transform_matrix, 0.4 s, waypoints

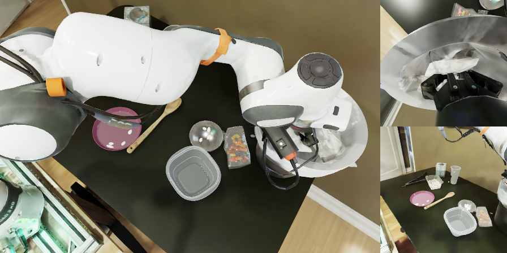R 673 -493 213, 27 -13 -95, 46 89 1, 19. Camera 240 -453 852, 35 29 -89, 64 -77 0
matrix: -0.843 0.464 0.274 0.673 0.444 0.886 -0.134 -0.493 -0.304 0.009 -0.953 0.213; gripper: 0.019

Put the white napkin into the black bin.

matrix: -0.843 0.457 0.286 0.682 0.433 0.890 -0.145 -0.492 -0.320 0.002 -0.947 0.195; gripper: 0.000
